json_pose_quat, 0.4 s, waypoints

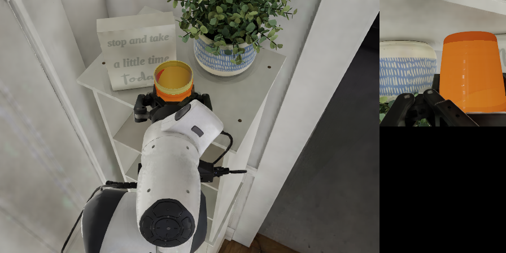R 578 123 580, 91 21 -36, -22 97 1, 70. Camera 141 -3 1131, 54 11 -83, 22 -98 1
{"arm": {"position": [0.578, 0.123, 0.580], "rotation": [0.563, -0.090, 0.819, 0.068], "gripper": 0.070}}

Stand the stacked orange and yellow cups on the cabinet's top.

{"arm": {"position": [0.590, 0.116, 0.569], "rotation": [0.570, -0.088, 0.814, 0.065], "gripper": 0.030}}
